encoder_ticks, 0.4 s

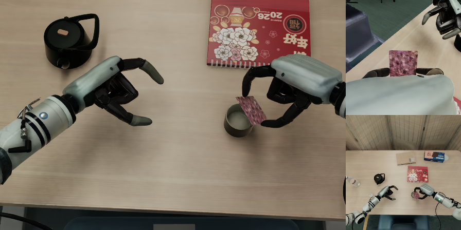R joints 46 -88 -14 -65 -94 64 39, 353 -136 117, -34 74 -59, 84 51 16, 51, tips -14 85 129, -25 128 146, -29 68 88, -42 76 75, -56 79 64. L joints -40 -100 -3 -70 86 53 -46, 360 41 123, -21 -93 -29, 98 -21 -3, 70, tips -12 79 135, 1 138 148, 13 72 90, 29 79 81, 45 83 69. Camera -1 4 847, 42 0 -91, 2 -100 1
2574,1046,1886,1313,976,2781,2491,51,-14,85,129,-25,128,146,-29,68,88,-42,76,75,-56,79,64,1598,912,2011,1254,3024,2648,1522,70,-12,79,135,1,138,148,13,72,90,29,79,81,45,83,69

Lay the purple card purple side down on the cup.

2567,1022,1951,1198,1097,2734,2545,36,-14,84,130,-25,129,146,-29,68,88,-42,76,75,-56,79,64,1645,845,1993,1263,3005,2688,1471,67,-12,78,135,1,139,148,13,72,90,29,79,81,45,83,69
